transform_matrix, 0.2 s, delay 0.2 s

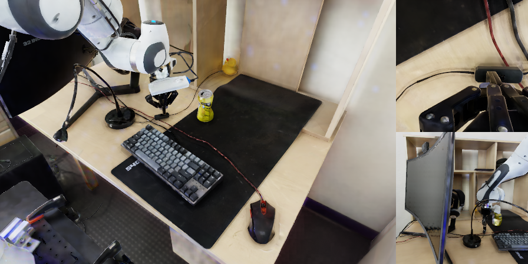R 670 123 31, 1 0 -100, -85 52 0, 0. Camera 86 -467 633, 61 44 -66, 58 -82 -1
matrix: -0.521 -0.854 0.006 0.670 -0.854 0.521 0.004 0.123 -0.006 -0.003 -1.000 0.031; gripper: 0.000

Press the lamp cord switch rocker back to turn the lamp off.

matrix: -0.528 -0.849 -0.006 0.666 -0.849 0.528 0.006 0.120 -0.002 0.009 -1.000 0.078; gripper: 0.040
